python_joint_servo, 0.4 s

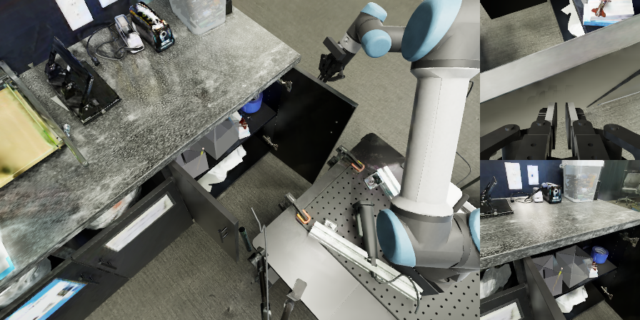R joints -222 -39 83 -120 -67 -122, 640 -268 307, 10 45 -89, 97 -23 0, 9. Camera 225 490 1231, 34 -29 -89, -64 -77 0
arm.servo_j([-3.881, -0.674, 1.450, -2.098, -1.161, -2.125])
arm.gripper.move(0.009)

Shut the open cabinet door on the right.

arm.servo_j([-3.843, -0.730, 1.572, -2.230, -1.170, -2.008])
arm.gripper.move(0.000)
